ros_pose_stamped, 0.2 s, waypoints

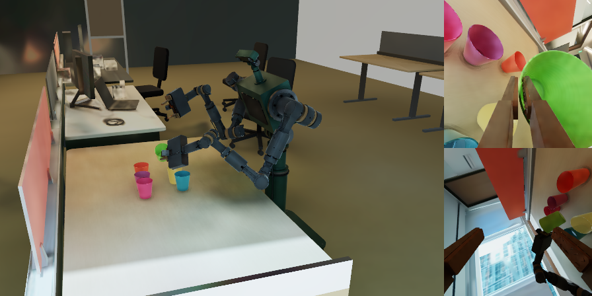R 625 -89 329, 79 58 -20, -34 14 -93, 72. L 710 152 163, 54 -71 -44, -14 -60 79, 4. Base. Head 11 49. Camera 1092 1966 882, -33 -88 -34, -94 35 0
right_pose: {position: {x: 0.6250, y: -0.0895, z: 0.3288}, orientation: {x: -0.626, y: 0.455, z: -0.193, w: 0.603}}
right_gripper: {position: 0.0720}
left_pose: {position: {x: 0.7103, y: 0.1522, z: 0.1629}, orientation: {x: 0.847, y: 0.067, z: 0.286, w: 0.444}}
left_gripper: {position: 0.0041}
base: {forward: 0.0000, left: 0.0000, turn_left: 0.000}
head: {pan: 0.201, tilt: 0.849}

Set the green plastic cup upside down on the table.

right_pose: {position: {x: 0.6250, y: -0.0900, z: 0.3287}, orientation: {x: -0.625, y: 0.455, z: -0.194, w: 0.603}}
left_pose: {position: {x: 0.6949, y: 0.0964, z: 0.2017}, orientation: {x: 0.797, y: 0.103, z: 0.244, w: 0.543}}
left_gripper: {position: 0.0000}
base: {forward: 0.0001, left: -0.0005, turn_left: -0.001}
head: {pan: 0.200, tilt: 0.847}
